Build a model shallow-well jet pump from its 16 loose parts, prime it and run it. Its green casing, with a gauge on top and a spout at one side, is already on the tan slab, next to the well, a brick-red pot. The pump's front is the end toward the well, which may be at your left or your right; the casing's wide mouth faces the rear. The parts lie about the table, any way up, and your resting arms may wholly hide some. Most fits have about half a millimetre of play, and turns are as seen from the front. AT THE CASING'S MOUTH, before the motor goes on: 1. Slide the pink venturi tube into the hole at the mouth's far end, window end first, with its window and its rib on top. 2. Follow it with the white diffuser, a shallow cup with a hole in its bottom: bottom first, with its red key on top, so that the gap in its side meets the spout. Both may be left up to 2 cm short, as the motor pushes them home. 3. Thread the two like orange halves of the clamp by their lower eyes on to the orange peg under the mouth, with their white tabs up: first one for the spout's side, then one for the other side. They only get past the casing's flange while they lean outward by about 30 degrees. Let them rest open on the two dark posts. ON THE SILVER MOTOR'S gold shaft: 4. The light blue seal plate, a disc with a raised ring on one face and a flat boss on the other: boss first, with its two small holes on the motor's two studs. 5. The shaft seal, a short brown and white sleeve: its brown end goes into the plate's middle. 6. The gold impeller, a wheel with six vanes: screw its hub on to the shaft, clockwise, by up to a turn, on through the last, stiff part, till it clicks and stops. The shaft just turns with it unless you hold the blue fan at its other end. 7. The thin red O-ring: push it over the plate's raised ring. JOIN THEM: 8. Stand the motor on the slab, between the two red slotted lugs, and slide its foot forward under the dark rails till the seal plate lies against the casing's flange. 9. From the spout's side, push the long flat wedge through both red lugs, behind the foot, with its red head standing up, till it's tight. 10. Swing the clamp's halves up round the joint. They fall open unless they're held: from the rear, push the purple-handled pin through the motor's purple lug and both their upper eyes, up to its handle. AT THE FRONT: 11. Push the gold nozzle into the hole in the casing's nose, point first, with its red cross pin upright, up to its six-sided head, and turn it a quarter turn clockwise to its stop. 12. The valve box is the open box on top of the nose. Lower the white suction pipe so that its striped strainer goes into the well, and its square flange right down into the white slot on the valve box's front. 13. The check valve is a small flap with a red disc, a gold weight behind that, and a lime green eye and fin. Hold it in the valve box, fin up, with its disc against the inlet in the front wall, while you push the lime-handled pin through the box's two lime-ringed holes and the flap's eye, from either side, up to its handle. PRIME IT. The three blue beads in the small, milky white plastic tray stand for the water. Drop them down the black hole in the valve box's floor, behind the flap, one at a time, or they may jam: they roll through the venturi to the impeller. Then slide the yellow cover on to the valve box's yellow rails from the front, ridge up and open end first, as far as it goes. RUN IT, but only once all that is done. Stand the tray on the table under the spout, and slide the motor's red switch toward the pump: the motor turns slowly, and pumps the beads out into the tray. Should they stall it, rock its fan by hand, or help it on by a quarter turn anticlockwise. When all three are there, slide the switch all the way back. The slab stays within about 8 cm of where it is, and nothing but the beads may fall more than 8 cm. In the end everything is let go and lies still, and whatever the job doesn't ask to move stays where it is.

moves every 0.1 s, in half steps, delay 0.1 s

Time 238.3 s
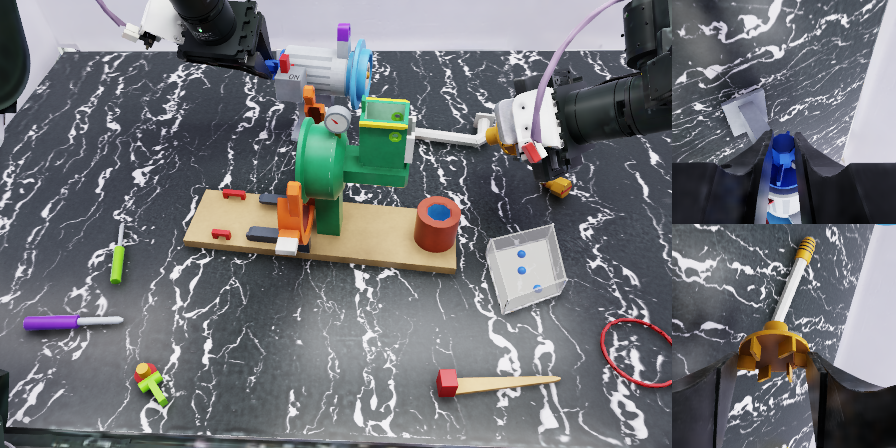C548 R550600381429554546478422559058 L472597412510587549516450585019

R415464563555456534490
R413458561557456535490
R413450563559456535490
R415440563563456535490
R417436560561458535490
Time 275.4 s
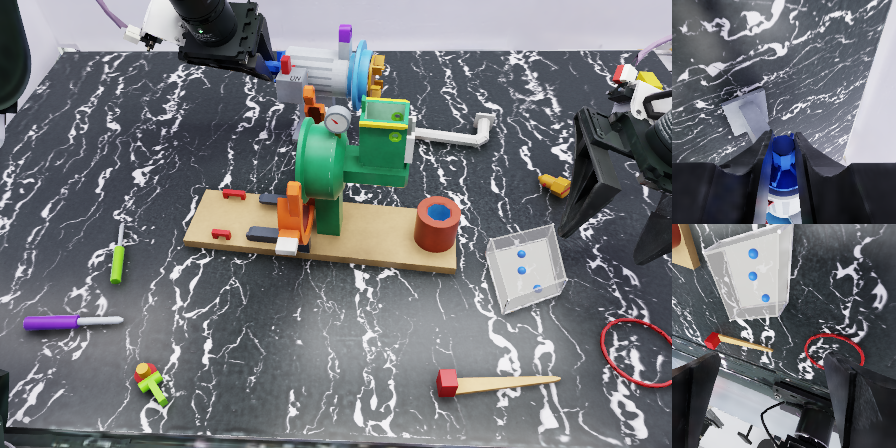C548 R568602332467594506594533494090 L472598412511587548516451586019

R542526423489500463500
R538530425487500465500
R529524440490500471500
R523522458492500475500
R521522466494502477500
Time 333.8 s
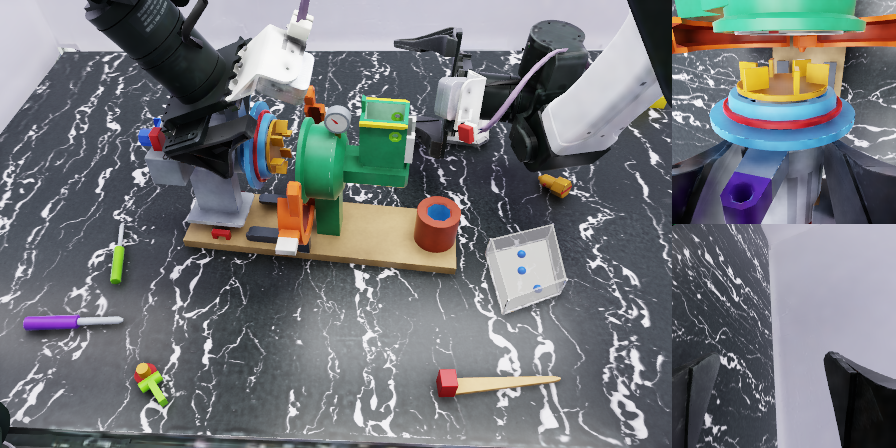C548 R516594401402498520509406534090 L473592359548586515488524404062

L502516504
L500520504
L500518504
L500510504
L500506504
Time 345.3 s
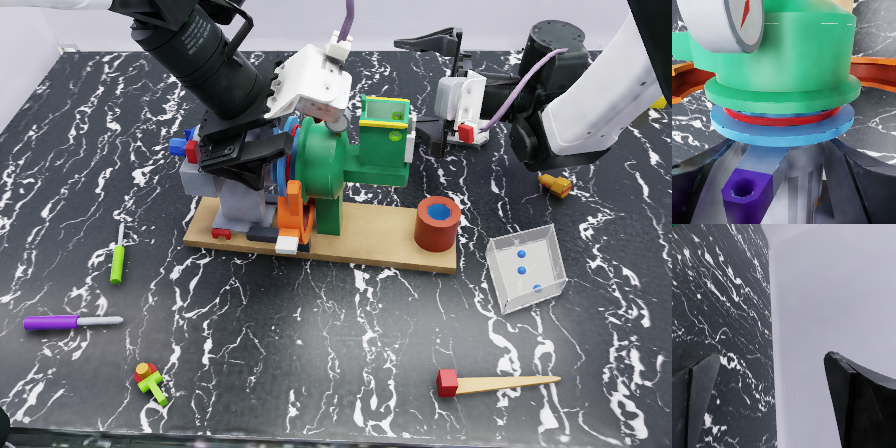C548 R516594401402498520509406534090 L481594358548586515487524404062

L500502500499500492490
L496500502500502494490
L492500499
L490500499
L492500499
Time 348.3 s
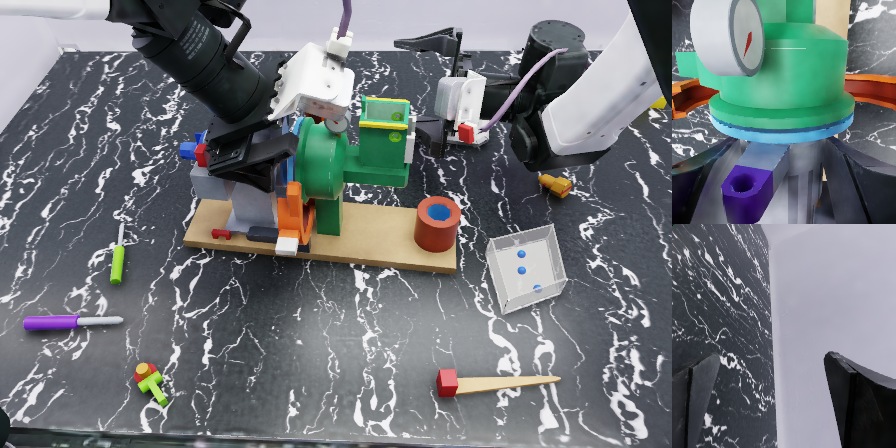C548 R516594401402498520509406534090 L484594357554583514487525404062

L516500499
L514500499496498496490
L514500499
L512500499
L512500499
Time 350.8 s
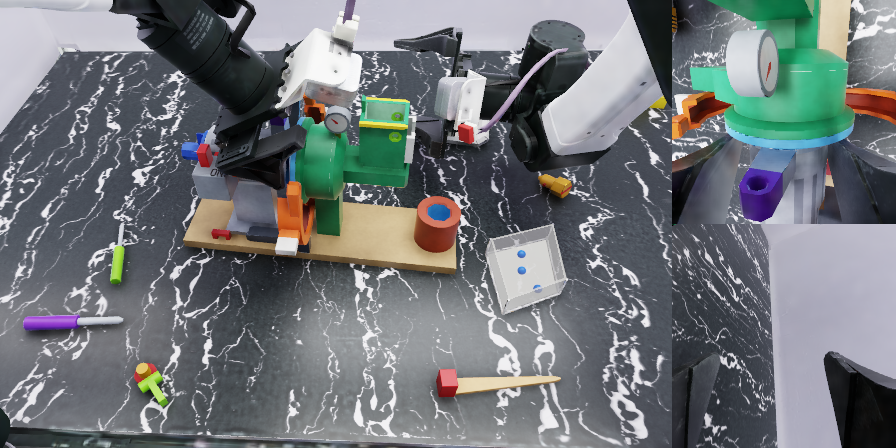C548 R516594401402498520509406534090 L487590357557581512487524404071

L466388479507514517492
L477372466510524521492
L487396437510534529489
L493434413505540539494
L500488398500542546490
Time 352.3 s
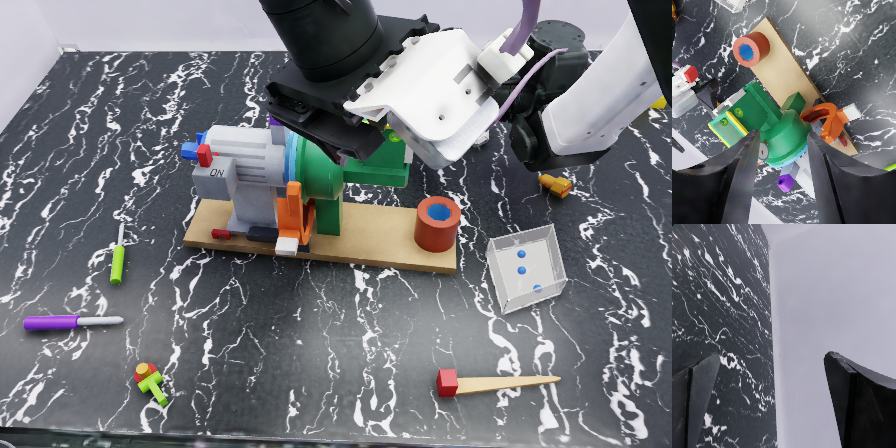C548 R516594401402498520509406534090 L507568329539592503430531436038

L500570454511526537500
L499572458513526535500
L499568464515526533500
L505572462515528533500
L509574465517530533500
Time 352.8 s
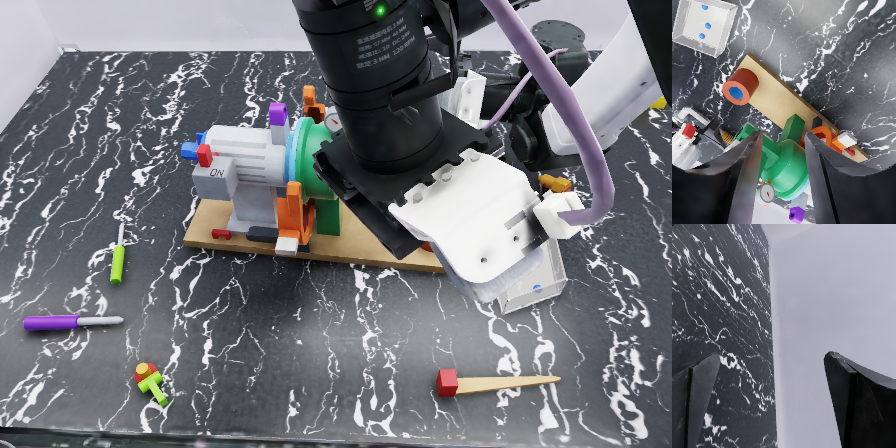C548 R516594401402498520509406534090 L514577317528596500416525452037

L507572468518528531500
L505578468520528532500
L503580468520530532500
L502576474520528532500
L502582476520530532500
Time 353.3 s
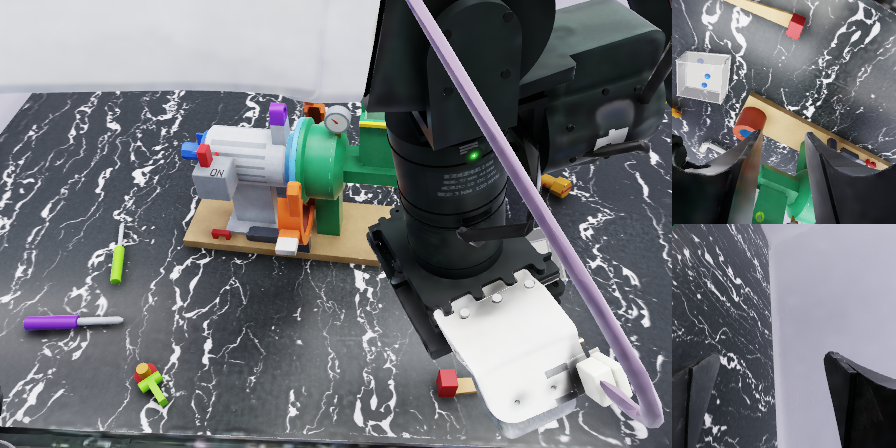C548 R516594401402498520509406534090 L522588308519598502407519469037

L500582480520530532500
L497576486520530530500
L486556495518522526500
L480552502516520523500
L475544510516518521500
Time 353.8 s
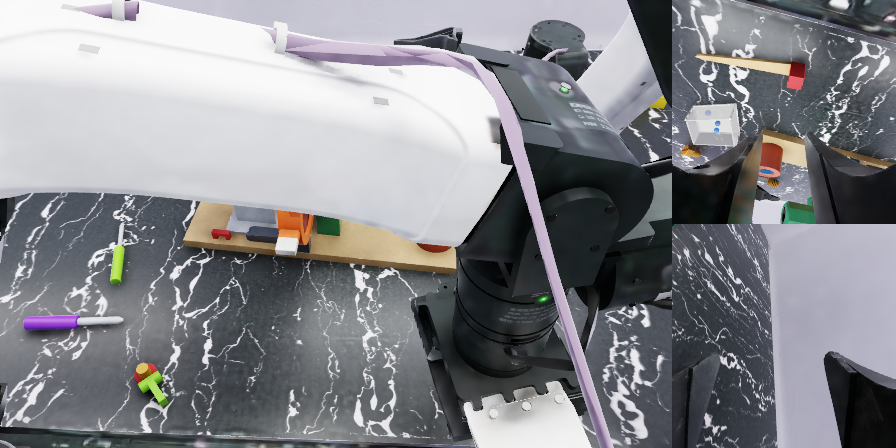C548 R516594401402498520509406534090 L528600302512599505402512485037

L473546510516518523500
L469550510516516525500
L467548507514514525500
L465540509514514523500
L463536511512512523500
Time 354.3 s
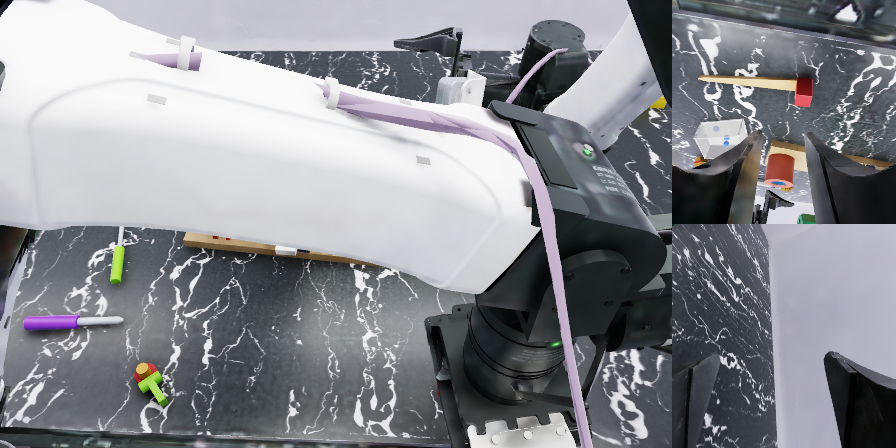C548 R516594401402498520509406534090 L530605301510599507401510491037

L463534511512512523500
L463536511512512523500
L461534511512510523500
L459528511512508523500
L457522513512506521500
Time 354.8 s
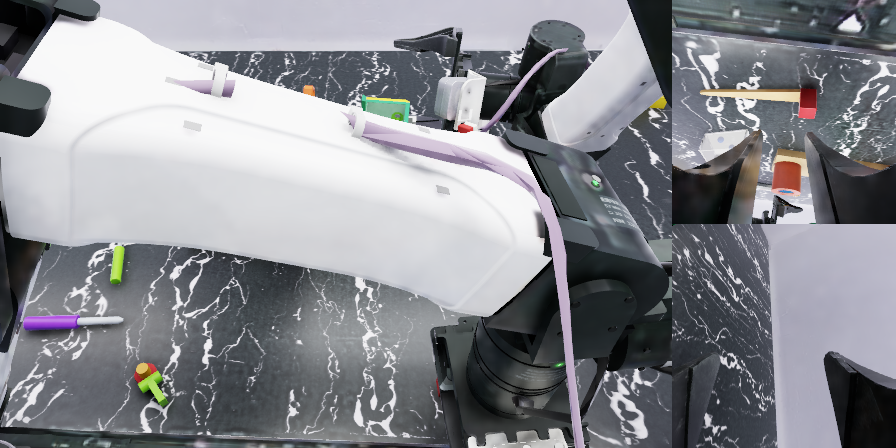C548 R516594401402498520509406534090 L531608300509599508400509496037

L457520513510506521500
L457518513510506521500
L457518515510504521500
L459514513509504519500
L467510507507502515500
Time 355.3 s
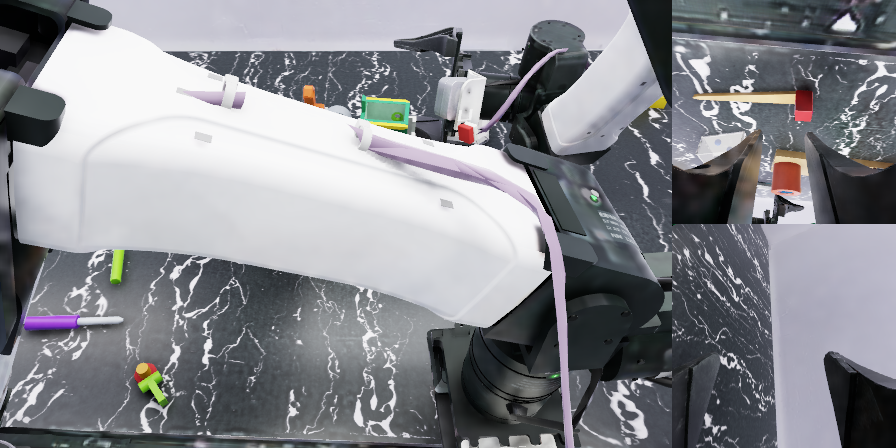C548 R516594401402498520509406534090 L528610301505599511400505498037

L478504504503502510500
L488500501502500506500
L496498500
hold
L504498498
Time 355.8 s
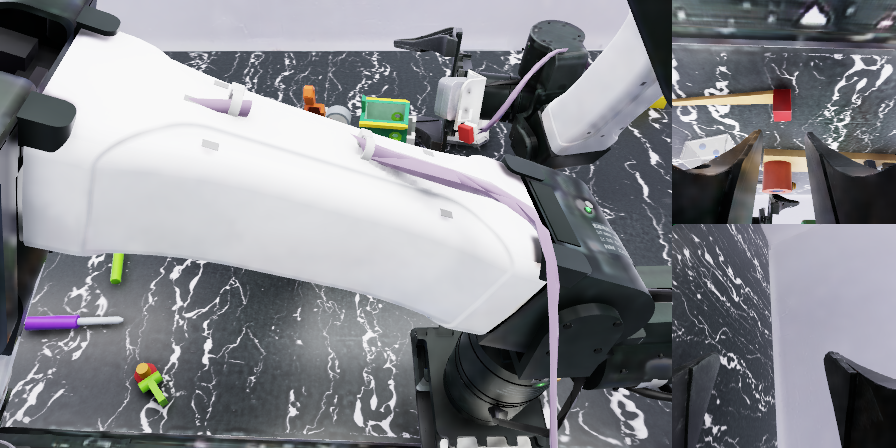C548 R516594401402498520509406534090 L525611302499599513400500499037

L506498498
L506498498
L506498498
L506496498
L506496498
L506496500
L506496500
L506510504
L503520508
L501530510500496498500
L499530510
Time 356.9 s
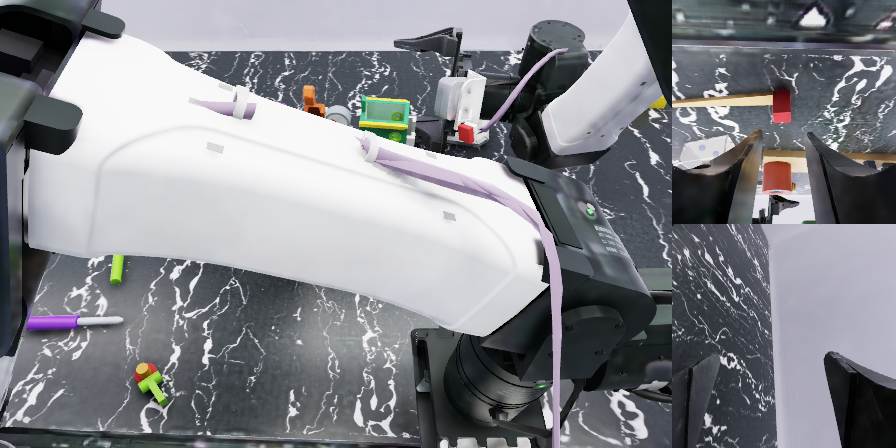C548 R516594401402498520509406534090 L526612302500599513400500499037

L493534509
L491534509
L491534509
L491536509
L491536511
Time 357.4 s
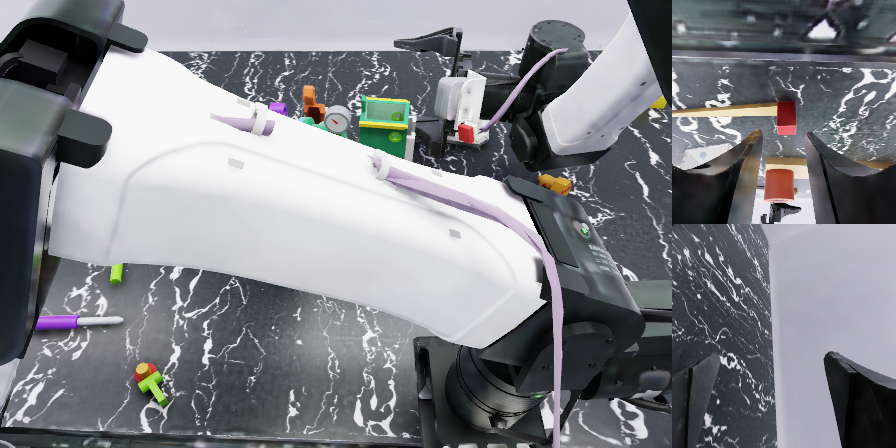C548 R516594401402498520509406534090 L526615302501599513400501499037

L489534511
L489526511
L491520511
L491516511
L489516511
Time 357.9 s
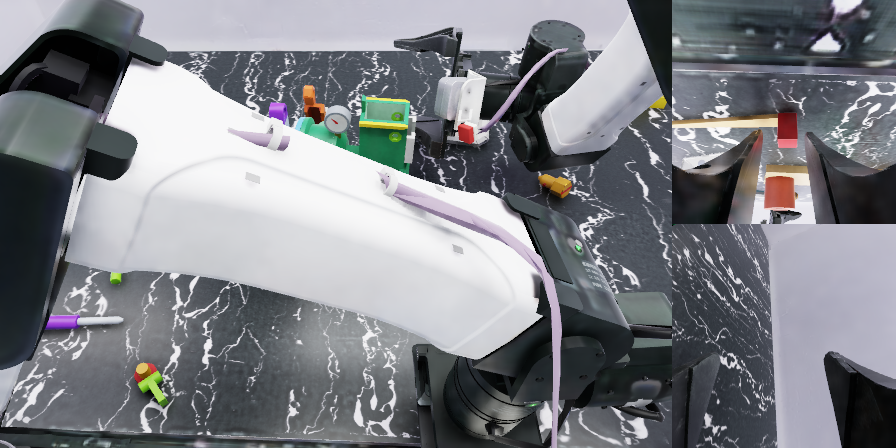C548 R516594401402498520509406534090 L526617302501599513400501499037

L489516511
L489514511
L494508506
L498504502
hold
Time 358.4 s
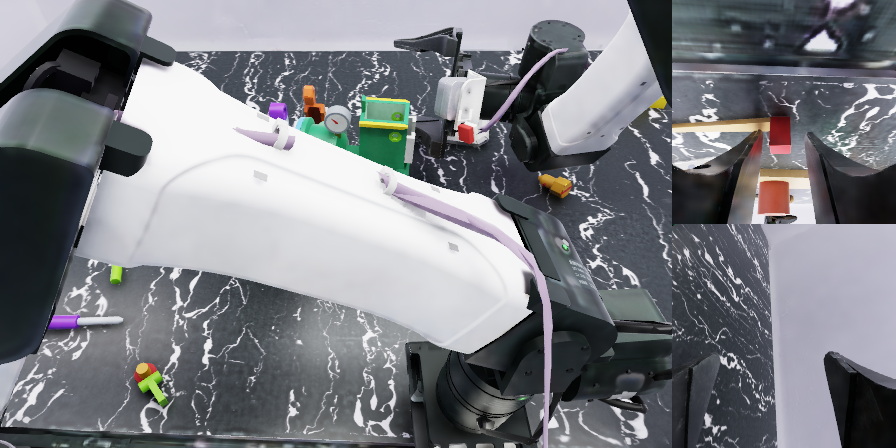C548 R516594401402498520509406534090 L525619303500599513400500497037

L500500498500500500463
L500500498500500500463
L500498498500500500476
L500498498500500500485
L500500498500500500485
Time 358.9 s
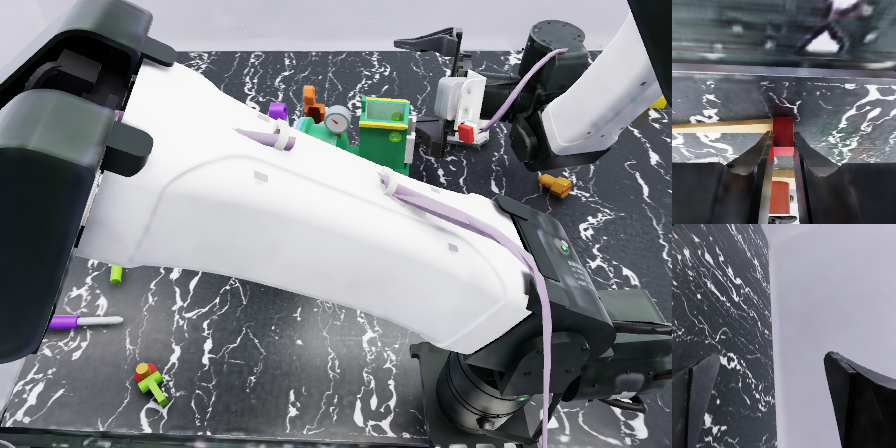C548 R516594401402498520509406534090 L525619303500599513400500497016

L500500498500500500485
L500486500
L500474500
L500462500
L502450500
L502450500
L506456500
L504464500
L506466500
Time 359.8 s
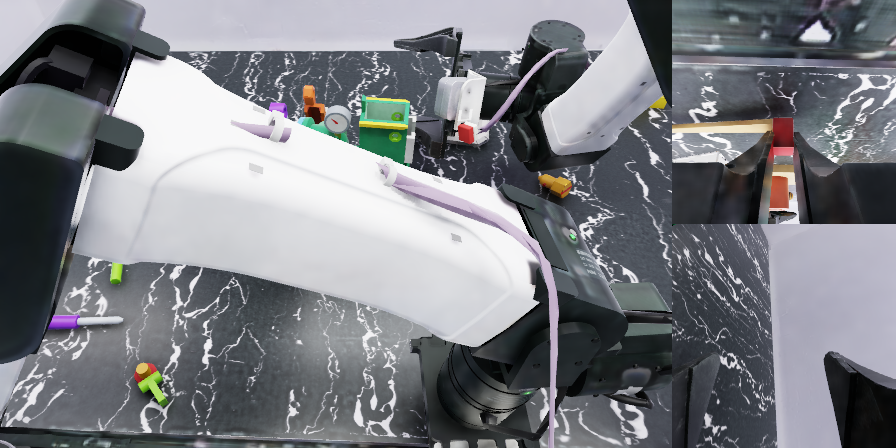C548 R516594401402498520509406534090 L524617303497599513400498497016

L508466501500500494490
L508466501500500494490
L508468501500500494490
L506472500500500494490
L504478500
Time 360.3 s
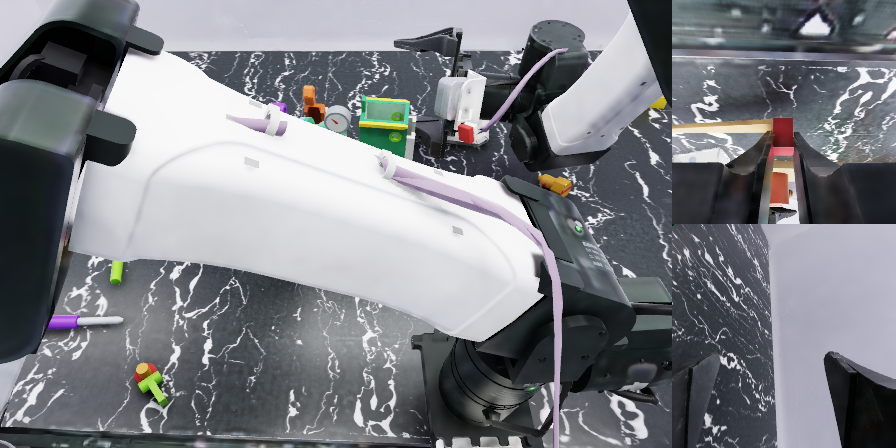C548 R516594401402498520509406534090 L525616304498599513400498497016

L504486500
L502494500
hold
hold
hold
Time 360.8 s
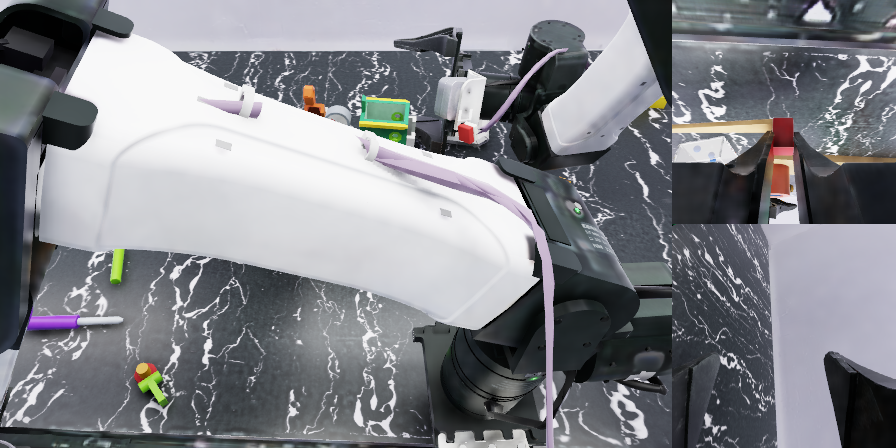C548 R516594401402498520509406534090 L525613304500599513400501497016

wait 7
L500462502501488488490
L500420504500478476490
L495386510499468464490
L493370513497460460490
L486384521495456461490
L480408526492452469490
L478426528488450473490
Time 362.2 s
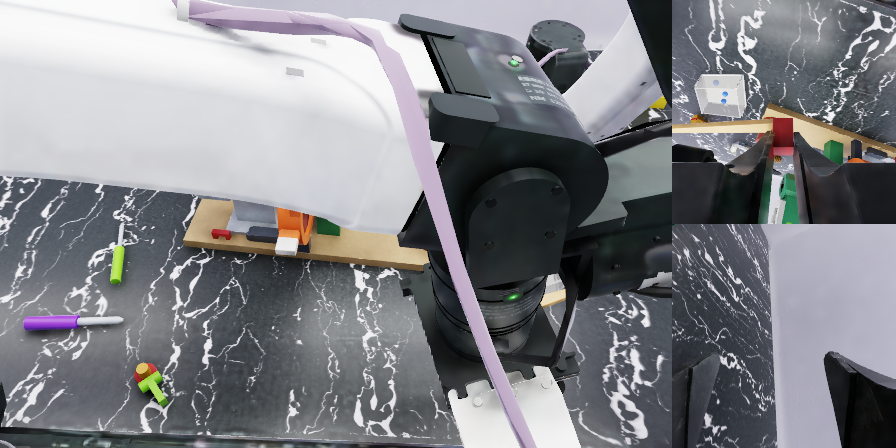C548 R516594401402498520509406534090 L525590306522596516406525478016

L480428528486448473490
L484422529486448471490
L488418531484448469490
L488422531484448469490
L484430531482448469490
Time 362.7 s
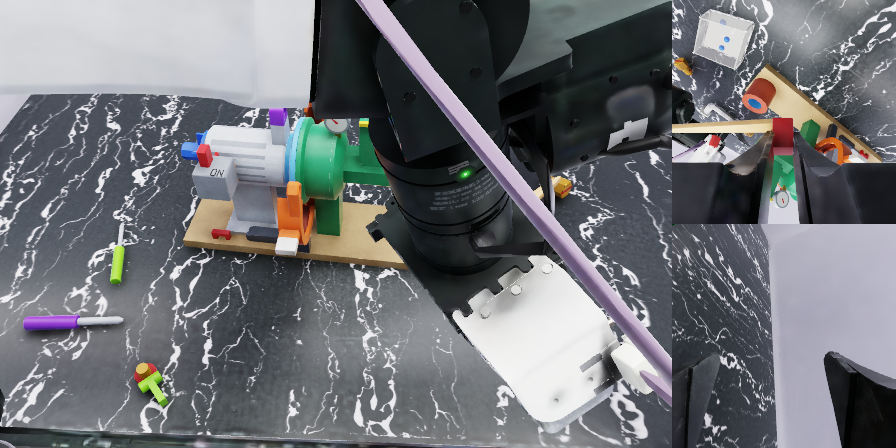C548 R516594401402498520509406534090 L521577313532593519422537450016

L484438531482448471490
L484440531480448470490
L485442533480448470490
L485444535480448470490
L485448535480448470490
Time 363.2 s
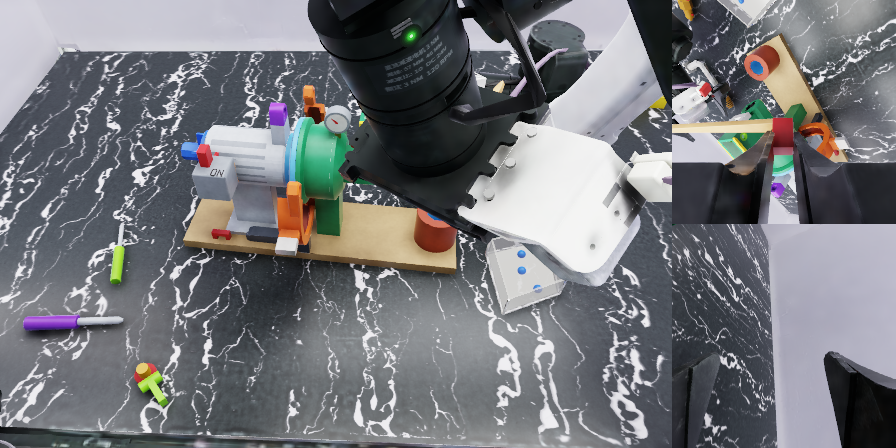C548 R516594401402498520509406534090 L516567321539589524447543427016

L485448535480448470490
L485452535480448470490
L485452537480448470490
L485456537480448470490
L485456539480448468490
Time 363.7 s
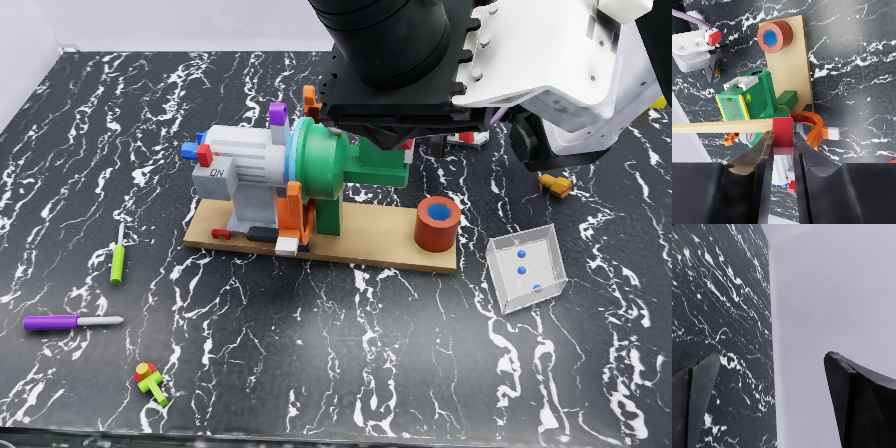C548 R516594401402498520509406534090 L511560329542586529479541411016

L485460539480448468490
L485460539480448468490
L487460539480448468490
L489462539480448468490
L489466541480448470490
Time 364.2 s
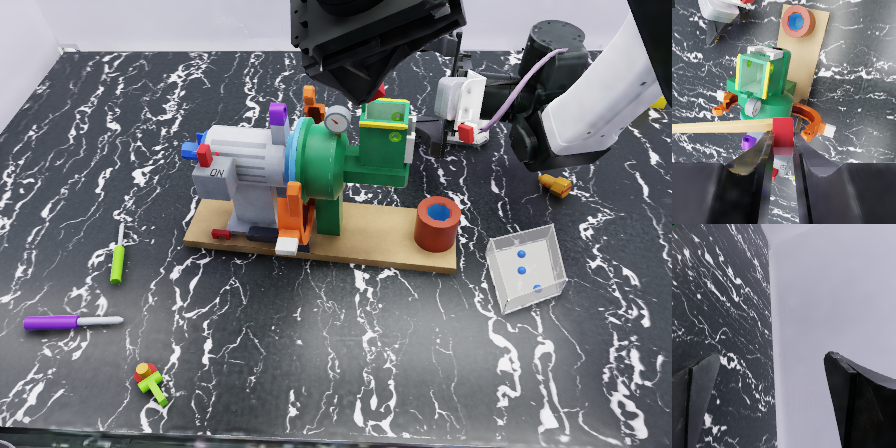C548 R516594401402498520509406534090 L506554337544583536514533407016

L489472543478450470490
L488478545478450472490
L490488545478450472490
L494496548476450474490
L496500548476450474490
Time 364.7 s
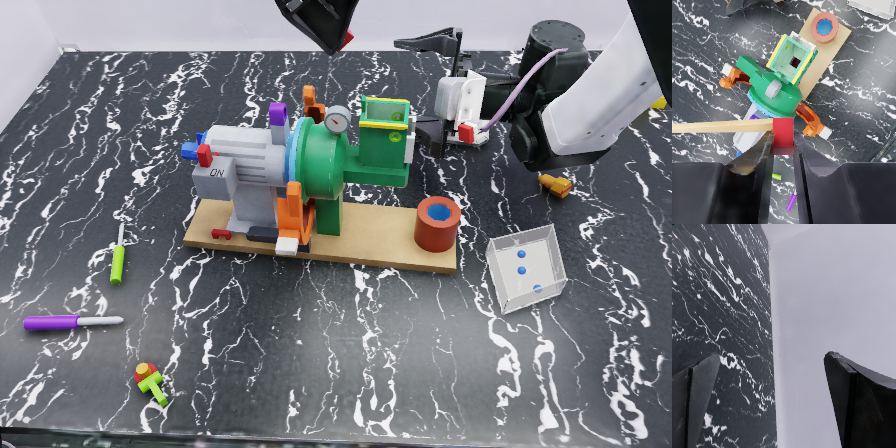C548 R516594401402498520509406534090 L500548345543580542546521414016

L498502552476450474490
L498504554476450474490
L498506554476450474490
L498508554476450474490
L496510556476450474490
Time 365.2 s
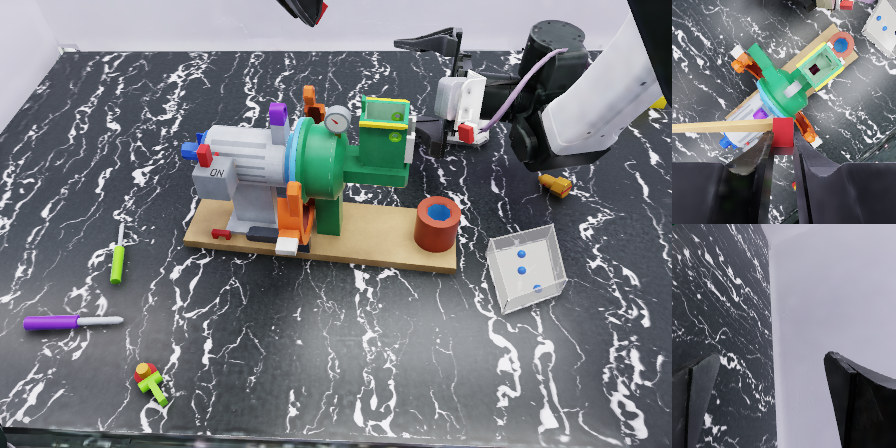C548 R516594401402498520509406534090 L494547354540579547573504431016

L496510556478450474490
L495512558478450474490
L495514558478450474490
L495516558476450474490
L493520560476450474490
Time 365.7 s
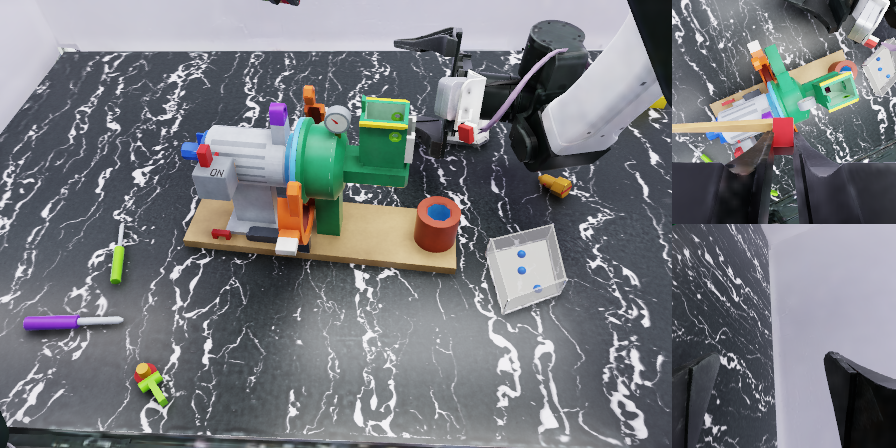C548 R516594401402498520509406534090 L489547363534580549590488457016

L491522559476450474490
L491524558476450474490
L491526558478450474490
L493526560478450472490
L491530559478450474490
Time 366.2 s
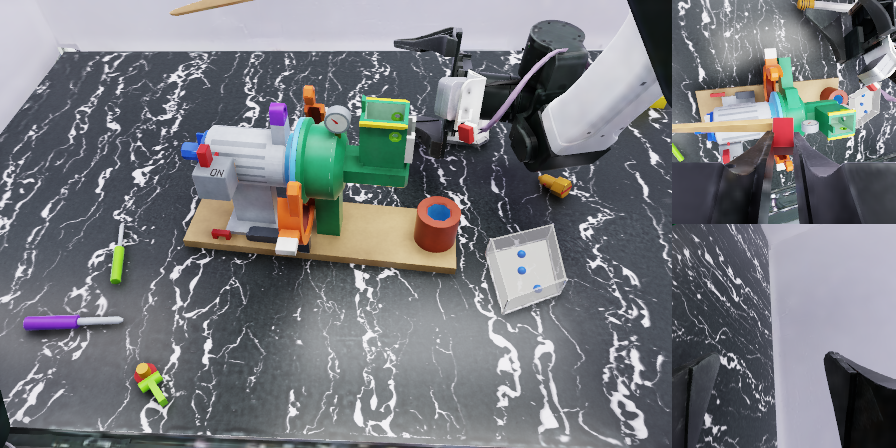C548 R516594401402498520509406534090 L484550371529582550596474486016

L491532563476450474490
L491536563476450474490
L489540561476450474490
L489546557476450476490
L489546557476450476490
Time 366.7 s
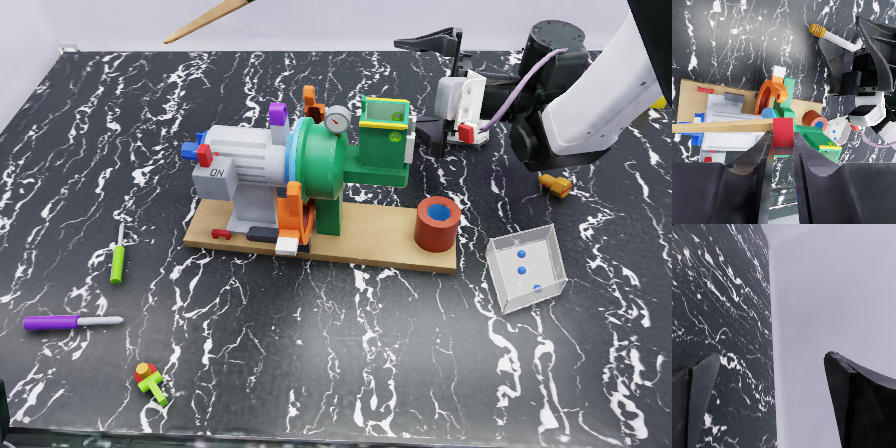C548 R516594401402498520509406534090 L479555381524585547590462522016

L489550559476450476490
L487554559474450476490
L485558557474448478490
L487560557474448478490
L488566553474448480490
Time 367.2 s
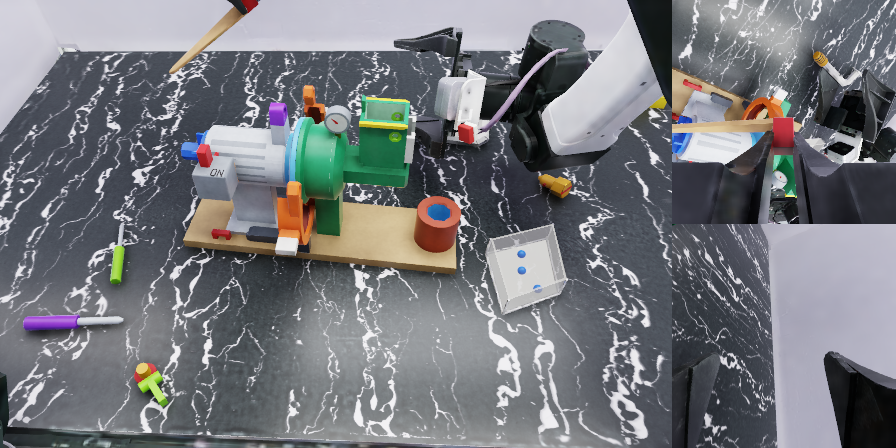C548 R516594401402498520509406534090 L474563389519589542574459553016

L488572551472448480490
L486580551469448482490
L486584549469448482490
L486594545469450484490
L489600539467450485490
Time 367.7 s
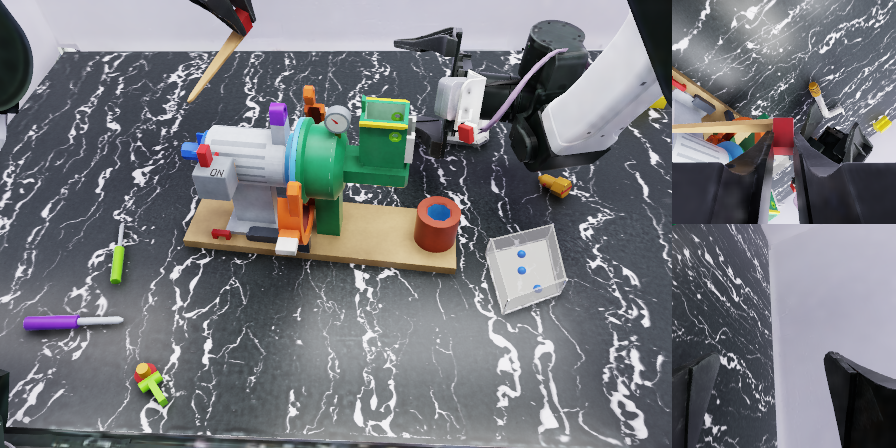C548 R516594401402498520509406534090 L470575397516593533551464578016

L489608533465452487490
L491618531463454489490
L494600524469462491490
L497594518472466494490
L499584512476470494490
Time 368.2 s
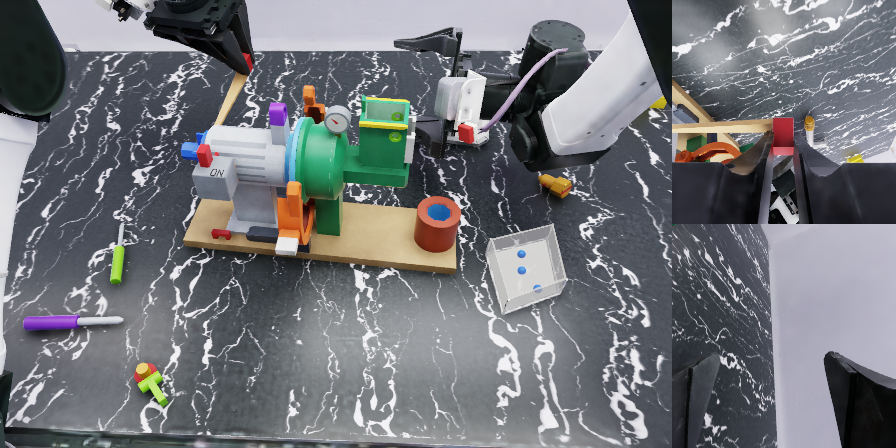C548 R516594401402498520509406534090 L467592401512597519529478593016

L499582510476472496490
L499584508476476496490
L498584504478482498490
L498572500482486497490
L498558498488490497490
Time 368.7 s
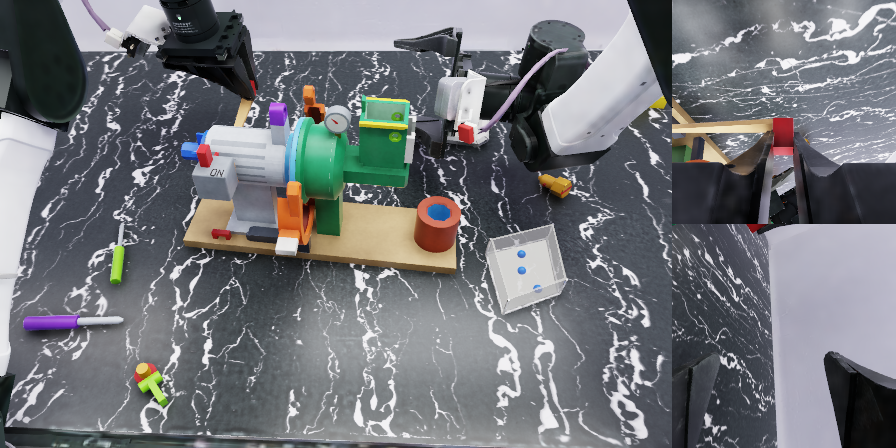C548 R516594401402498520509406534090 L467601402511599511518487598016

L500556498488492497490
L500550500490492497490
L502538504494492498490
L500544502492492497490
L500550498492494497490
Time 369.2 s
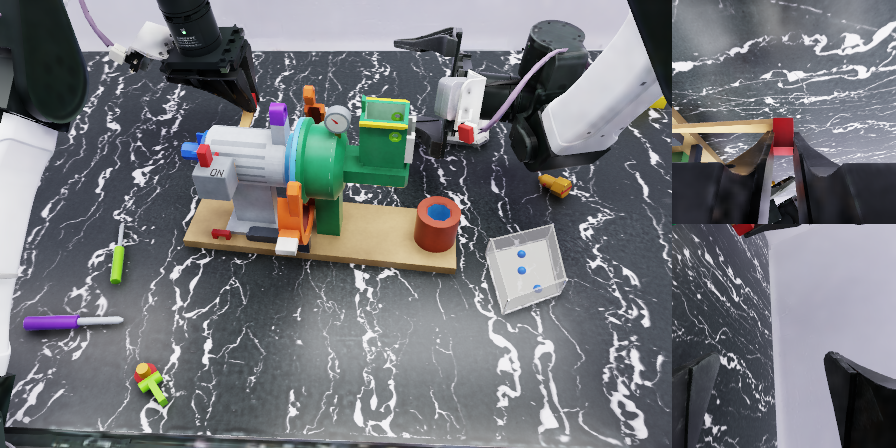C548 R516594401402498520509406534090 L467606401511599508515490598016

L500544500492494497490
L500538500494496498490
L500526504496496498490
L500524502496496498490
L498524500494496498490
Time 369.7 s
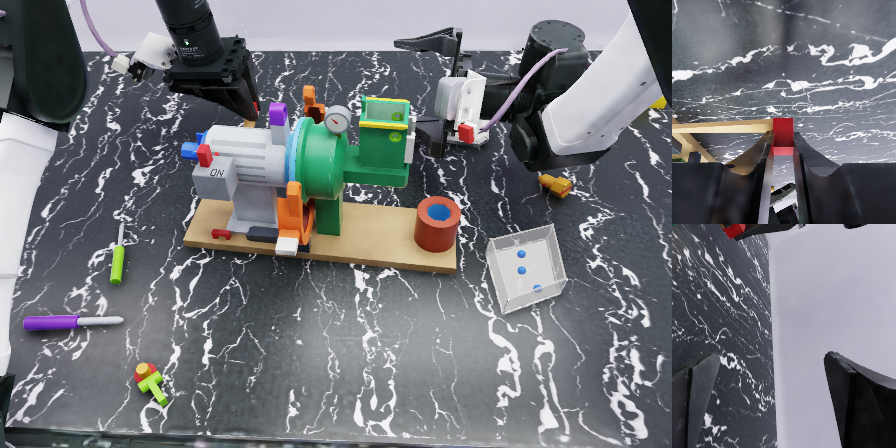C548 R516594401402498520509406534090 L467608401511599508514491599016

L498524500494496498490
L498522500494496498490
L500522498494498498490
L500522496
L502518496
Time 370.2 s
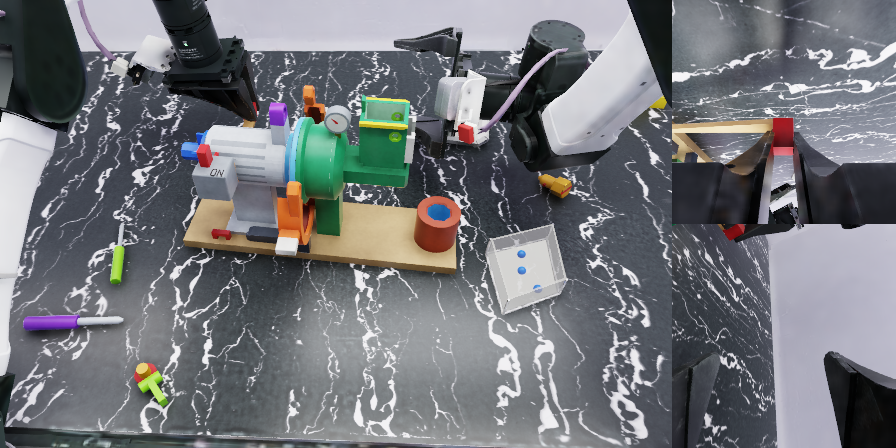C548 R516594401402498520509406534090 L466610401512599507512492599016

L502510498
hold
L500494502
L500492502
L500492502
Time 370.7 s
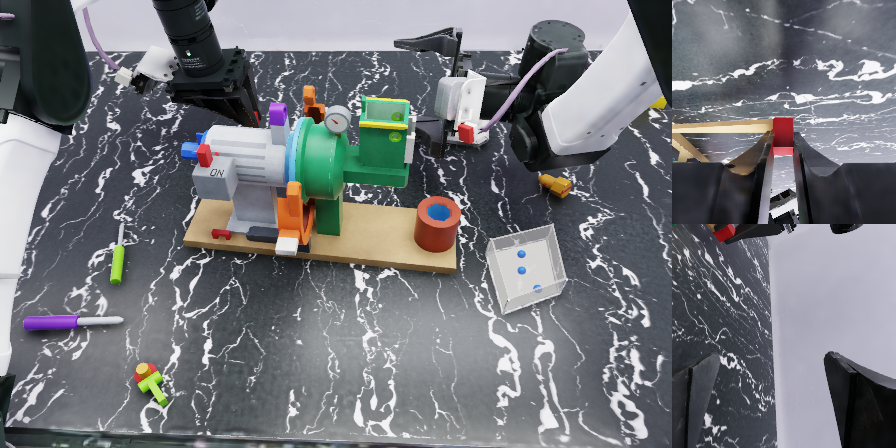C548 R516594401402498520509406534090 L466612401512599505512494599016

L500492502
L500492502
L500492502
L500492502
L500492502
L500492502
L500496498
L501500492
L501504486
L501504482
L501494484
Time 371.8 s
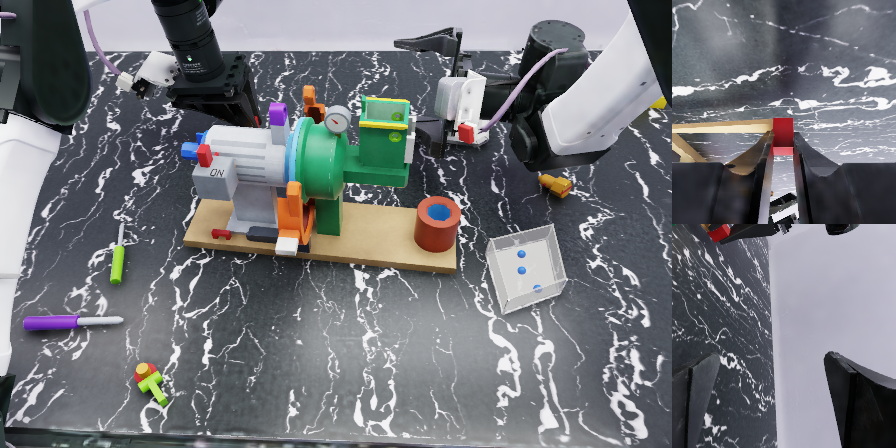C548 R516594401402498520509406534090 L466616399512599501512497599016

L503484492508500499490
L500486496508500501490
L502490498508500501490
L500494498506500500490
L500498496
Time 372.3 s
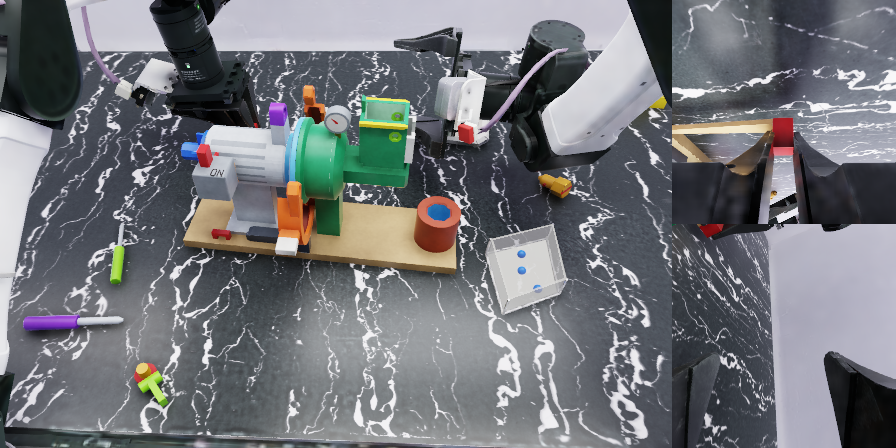C548 R516594401402498520509406534090 L466615398513599503512496599016

hold
hold
L500496496
L501496490
L499496488
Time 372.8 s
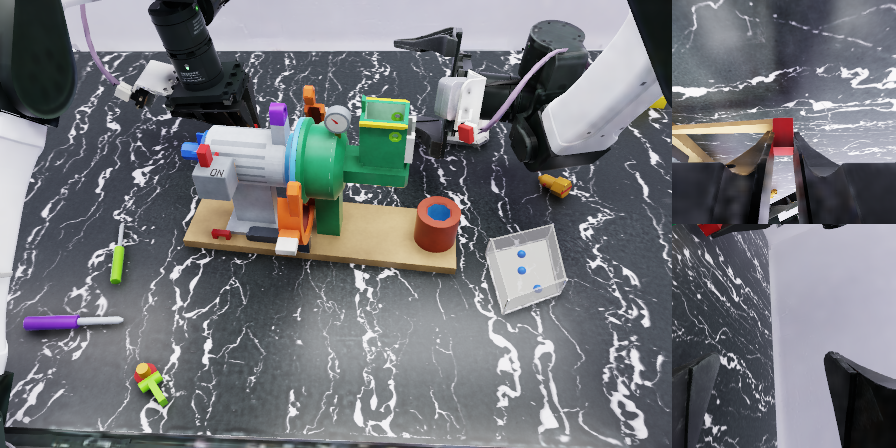C548 R516594401402498520509406534090 L466615397514599503512495599016

L499496486
L499496490
L499498490
L499500490
L499500490
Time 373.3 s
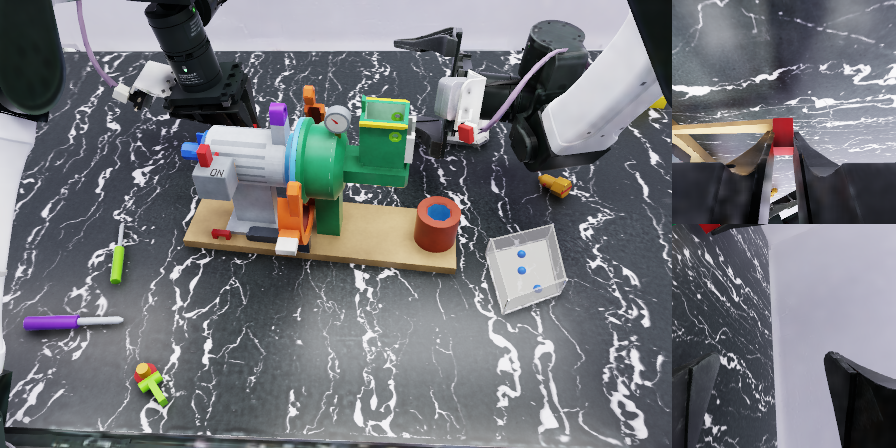C548 R516594401402498520509406534090 L466615396514599505511493599016

L499500490
L499500490
L499502490
L499502492
L501502492
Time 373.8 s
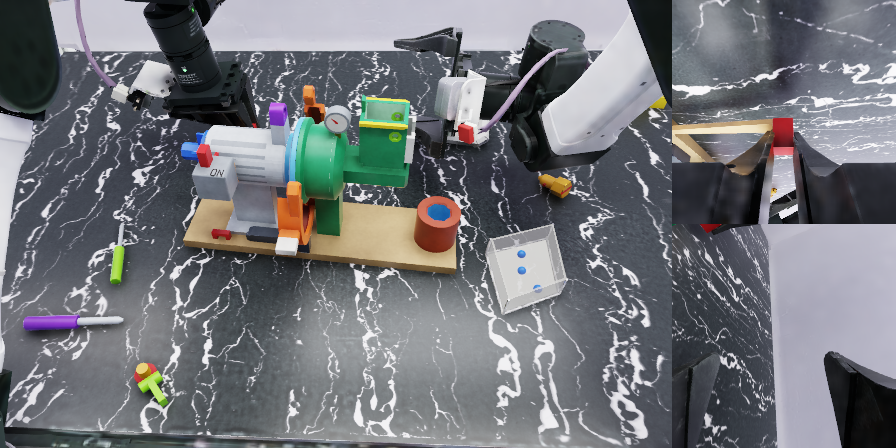C548 R516594401402498520509406534090 L466614396514599506511492599016

L501502492
L501502492
L500502494
L500502494
L500504494
